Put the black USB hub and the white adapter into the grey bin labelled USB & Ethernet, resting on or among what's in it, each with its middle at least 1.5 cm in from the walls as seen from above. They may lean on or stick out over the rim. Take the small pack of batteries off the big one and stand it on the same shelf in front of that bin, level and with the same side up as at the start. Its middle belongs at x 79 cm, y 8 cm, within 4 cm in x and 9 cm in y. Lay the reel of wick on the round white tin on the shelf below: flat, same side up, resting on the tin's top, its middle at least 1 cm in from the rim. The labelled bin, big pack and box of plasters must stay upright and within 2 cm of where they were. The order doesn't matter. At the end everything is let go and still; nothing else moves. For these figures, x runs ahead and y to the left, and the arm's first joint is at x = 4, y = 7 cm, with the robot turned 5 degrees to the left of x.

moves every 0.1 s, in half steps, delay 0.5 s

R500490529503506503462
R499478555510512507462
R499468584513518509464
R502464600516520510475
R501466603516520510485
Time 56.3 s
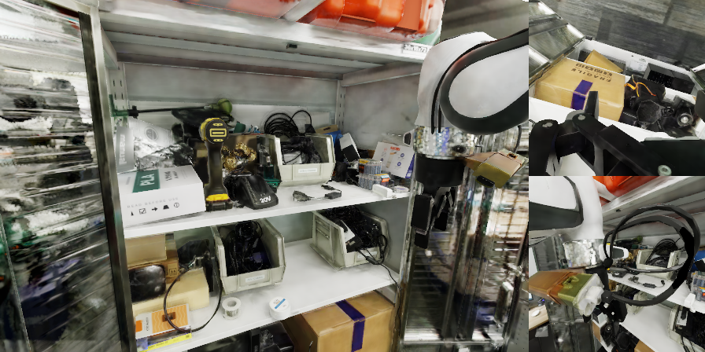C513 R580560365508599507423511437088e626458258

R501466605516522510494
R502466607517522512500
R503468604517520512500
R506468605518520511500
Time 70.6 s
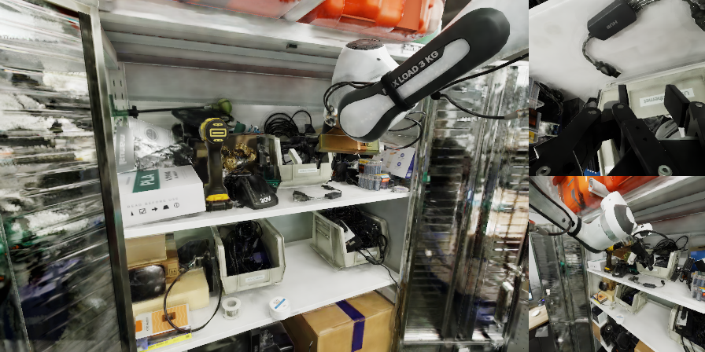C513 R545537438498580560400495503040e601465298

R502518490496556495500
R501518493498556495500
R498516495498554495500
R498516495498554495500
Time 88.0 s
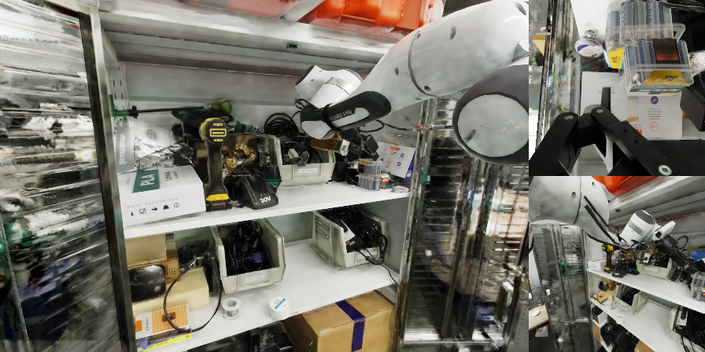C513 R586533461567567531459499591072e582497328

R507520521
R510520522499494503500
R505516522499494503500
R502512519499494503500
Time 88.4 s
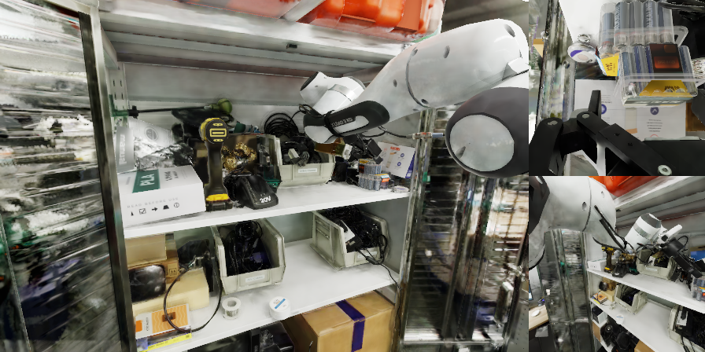C513 R589537464567568530460499592083e583501332

R499510518499494503500
R497508519500494504500
R497508519500494504500
R497508519500494504500
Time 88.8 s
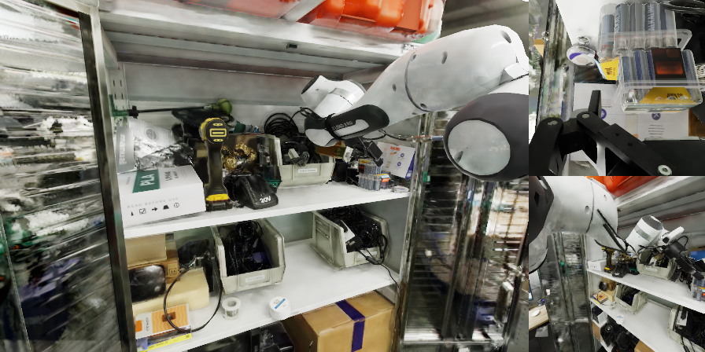C513 R590539465568568529461500592083e584502333

R498506516499494503500
R499504512
R499502507
hold
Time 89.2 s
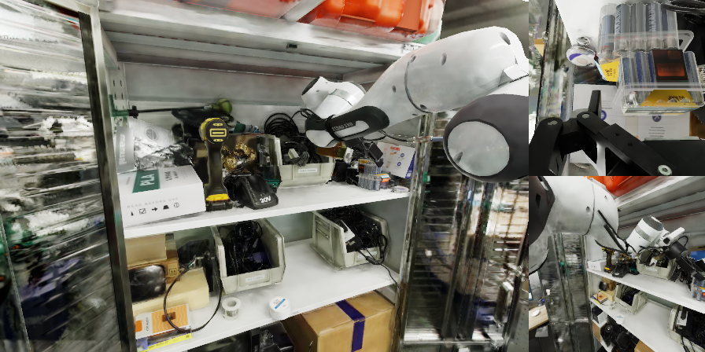C513 R590539465568568529461500592083e584502333

hold
hold
hold
hold
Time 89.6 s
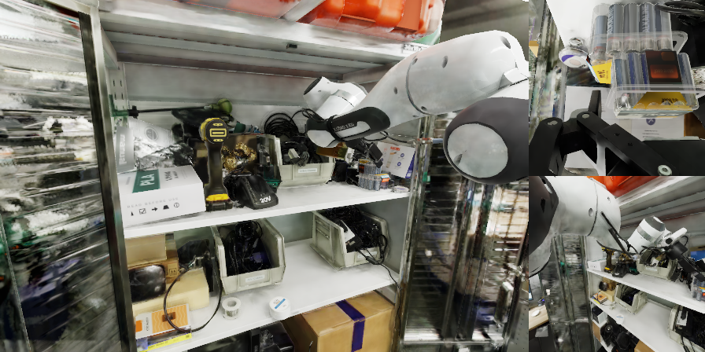C513 R591540467566569530459500591083e585503334

hold
R501500497500500500460
R501500497500500500460
R501500497500500500460
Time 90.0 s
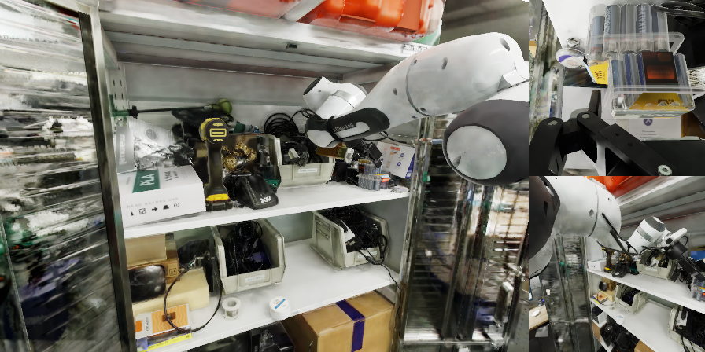C513 R590540468566569531458500591083e585504334

R501500497500500500460
R501500497500500500460
R501500497500500500460
R487480475500496500460
R472462453500492500490
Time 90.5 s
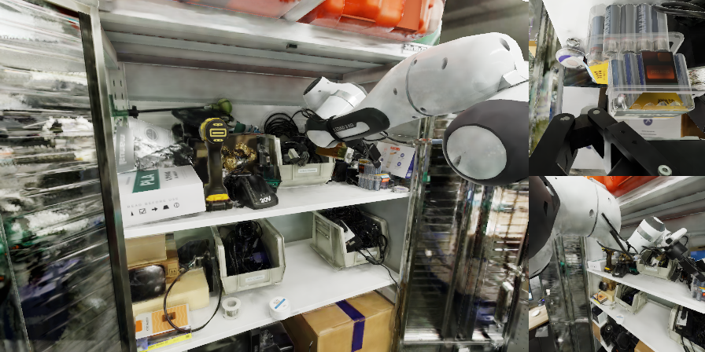C513 R590540468566569531458500591067e585504334

R456462437500478500490
R449464426501464497490
R452478423501454497490
R459496420498450496490
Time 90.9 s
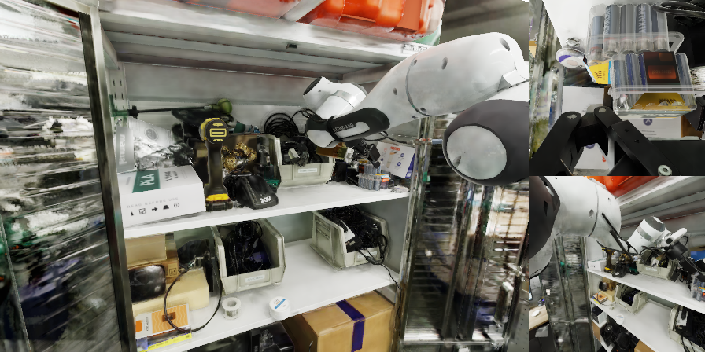C513 R590540468565569531458500591064e585502333

R464508420497448497490
R465512422497446497490
R459512424497444497490
R455510426497444499490
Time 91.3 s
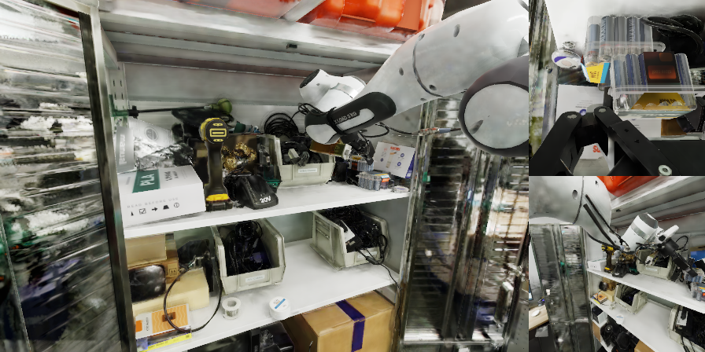C513 R581536464560569540446498584064e584492326

R447518427497444499490
R443526432499448498490
R454524442498458496490
R464528455500472496490
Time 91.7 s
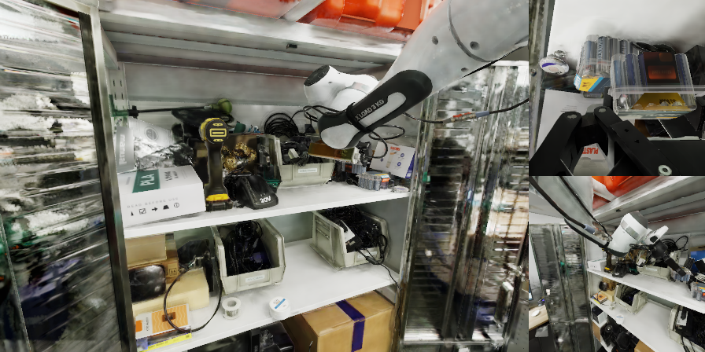C513 R573538458548569554426498568064e588478313

R473524469500482496490
R478520479503490497490
R481514487503494497490
R485508491505496498490
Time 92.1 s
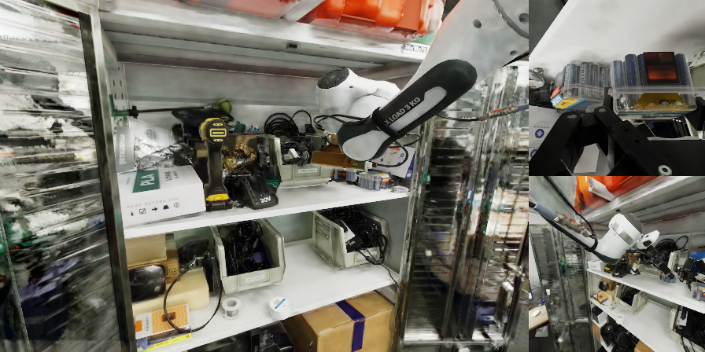C513 R564543450532569564411498546064e593471306

R488506497505498498490
R488504499505498498490
R489504500505500498490
R488504503505500498490
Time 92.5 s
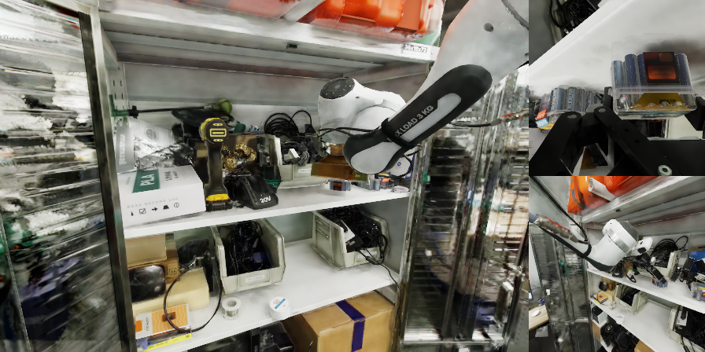C513 R559549446526571566407499537064e595469304

R489504505505500498490
R492500506508500499490
R494498507506500499490
R494498507505500498490
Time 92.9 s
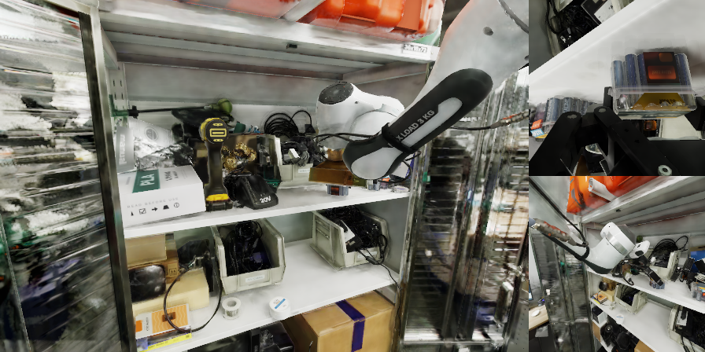C513 R557552444525571566406500535064e594469304

R496498506
R496498506
R496498506
R498498505
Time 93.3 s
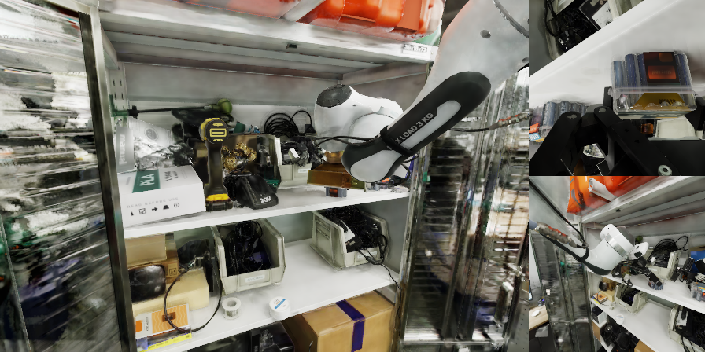C513 R556553444524571566406500535064e594470304

R498498505
R500498504
R500498504
R500498504
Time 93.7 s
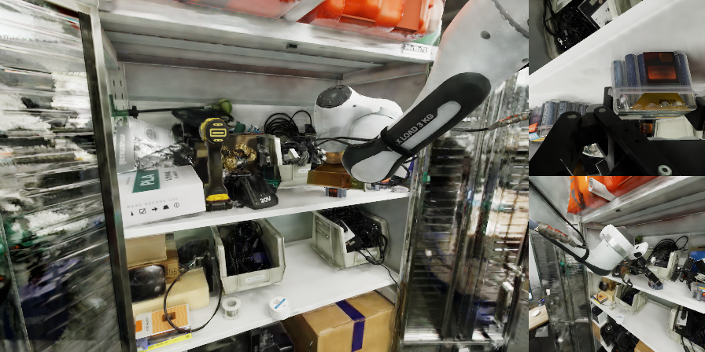C513 R555553444524570567406500534064e593470304

R500498504
hold
hold
hold
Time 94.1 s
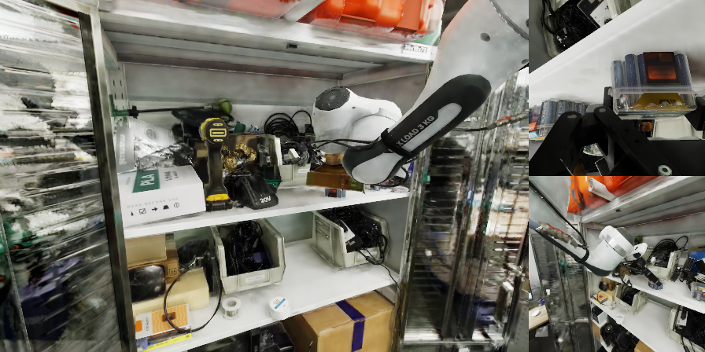C513 R555553444525569568406500535064e593470304

hold
hold
hold
R502498499500500500516
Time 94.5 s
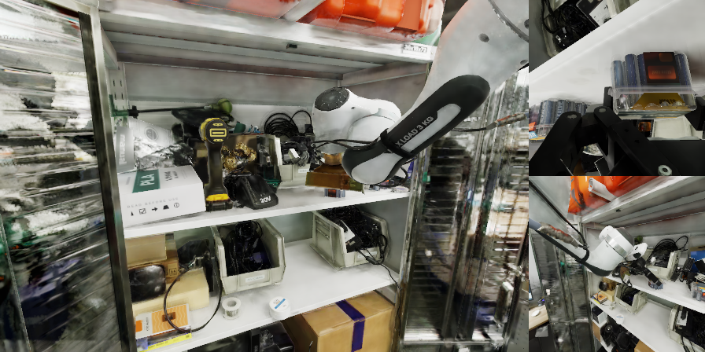C513 R555553444525569568406500535064e593470304

R502498499500500500516
R502498499500500500516
R501500497500500500510
R502470484
R503438472
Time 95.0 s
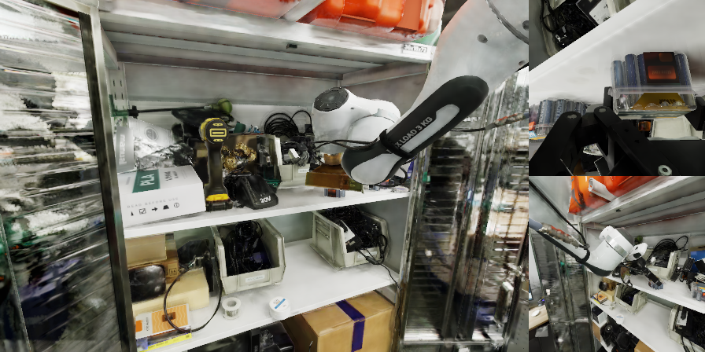C513 R555553444525569568406500535064e593470304

R529418463496514506500
R558410454492526510500
R581436457488536517500
R592466461485542520500
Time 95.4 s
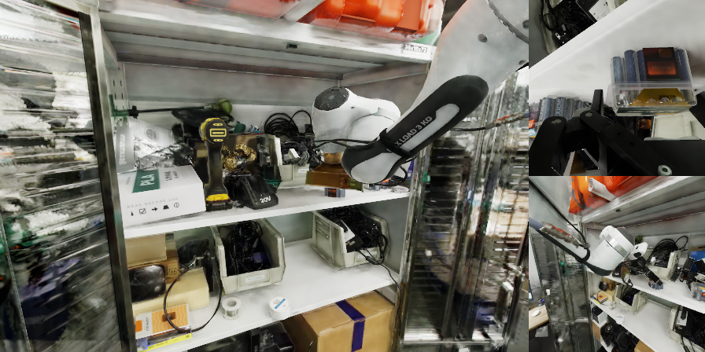C513 R555552445525569568406500535080e593470304

R595492468484544523500
R598508473486546526500
R570510479488534521500
R568514485488530523500
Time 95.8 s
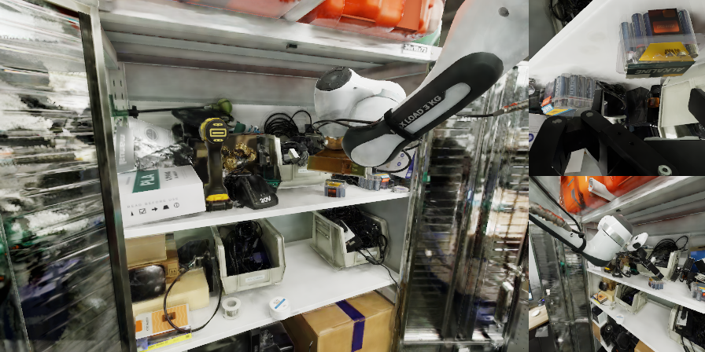C513 R559541443529569567409497542079e596467301

R571518488490528526500
R575518490491526528500
R581526494493518532500
R579534499496510535500
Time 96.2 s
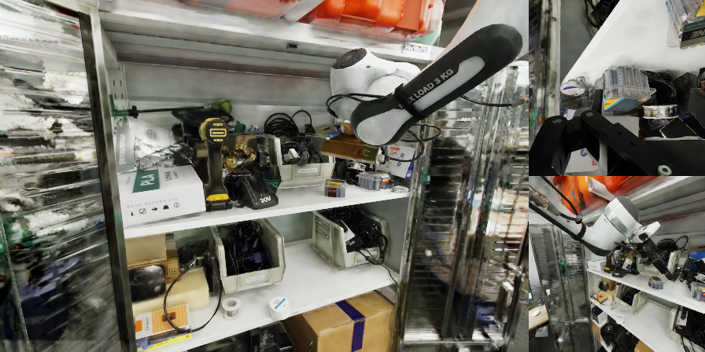C513 R573538440535575557421491561079e601465298

R574542499497504537500
R559538495498500529500
R547534492499494527500
R533530491498492525500
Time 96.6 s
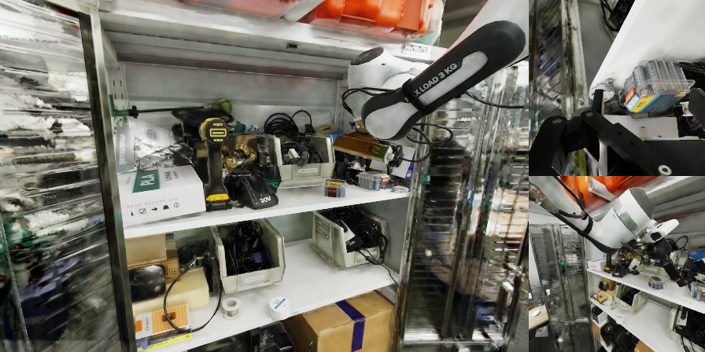C513 R585540441534580549432485572079e603465299

R528528489500490524500
R526524490501492522500
R521522488499492518500
R516518486498492516500
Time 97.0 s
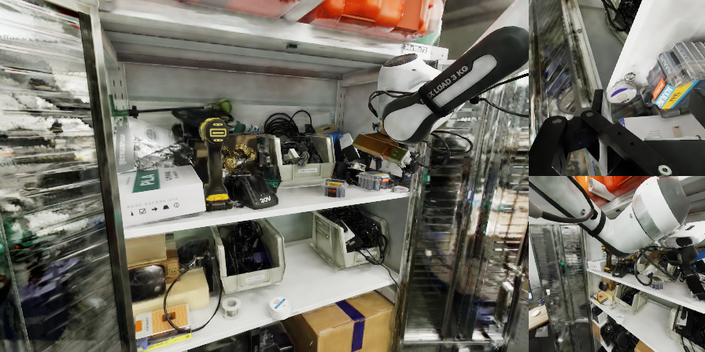C513 R597544444526584548439475575079e607465300

R512516488499492513500
R510514489499494513500
R508514490499494513500
R508514490499494513500
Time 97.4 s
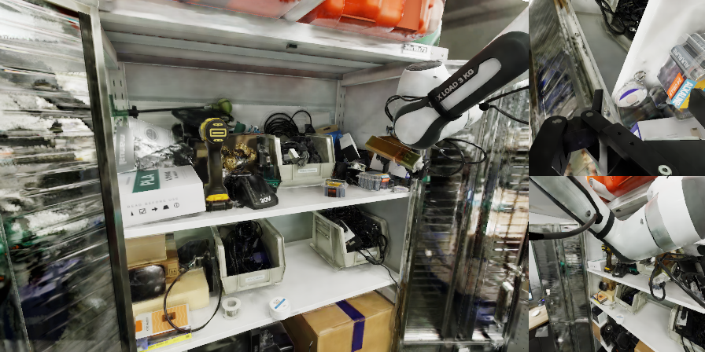C513 R603548446517585550440469574079e609465301

R505512491500494511500
R501510488500494509500
R497510488499494507500
R494508487498494505500
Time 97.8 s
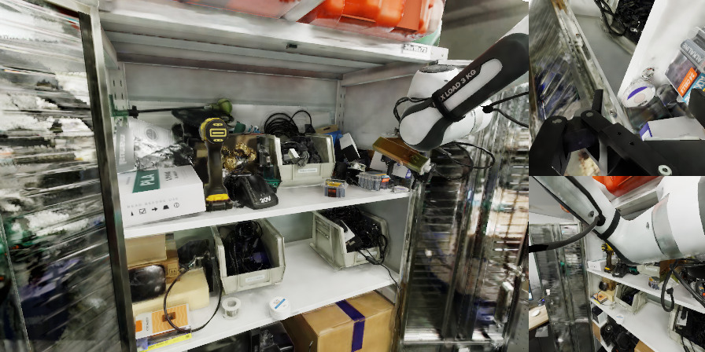C513 R605549446513585550441466573079e610465301

R492506488500494504500
R492506488500496504500
R495506489500496504500
R498502490
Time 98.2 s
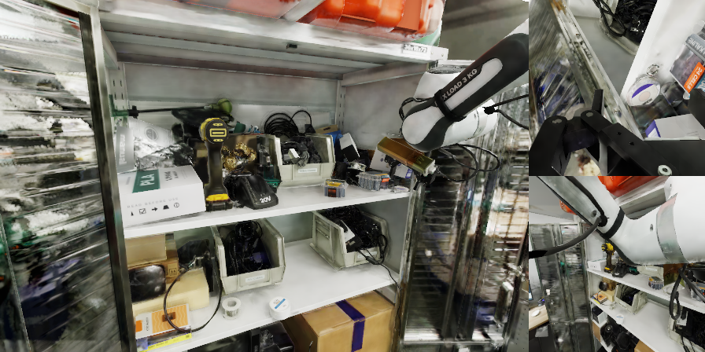C513 R607550446510586551442464573079e611465302

R500498491
R499496494
R498496496
hold
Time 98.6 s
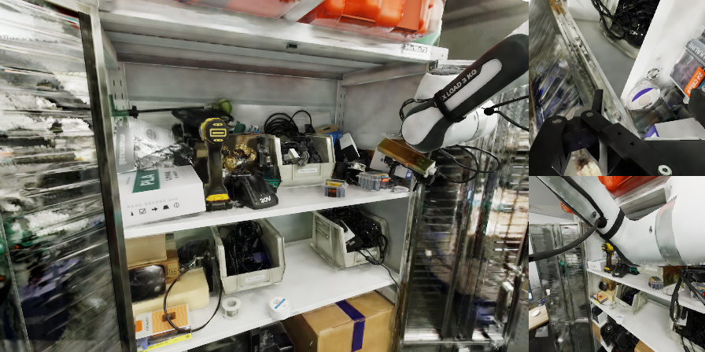C513 R607551446509586551441464572079e611465302

hold
hold
hold
hold
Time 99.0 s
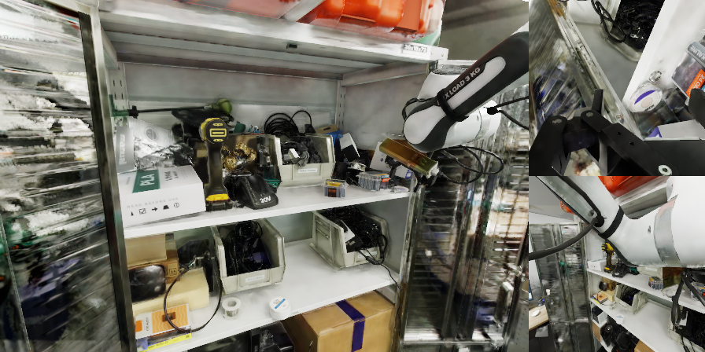C513 R607551445507586551440463571079e612464301

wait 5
R508512523500502500476
R516522539500502500476
R520526554500502500478
R521524561501500497488
R515524557
R509522549
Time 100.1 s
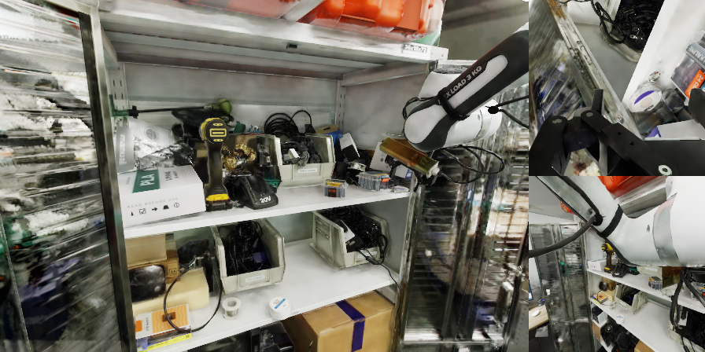C513 R606551445507586551440463571079e612464300

R507520541
R504514533
R505512531
R504512529
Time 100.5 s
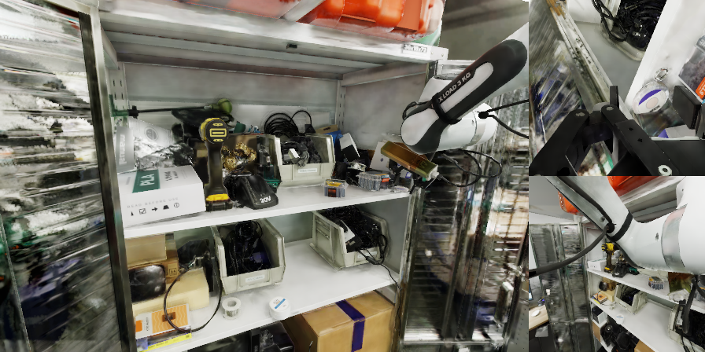C513 R609555449506586550441463572055e610466305

R506512528
R506512528
R504508524
R501504522
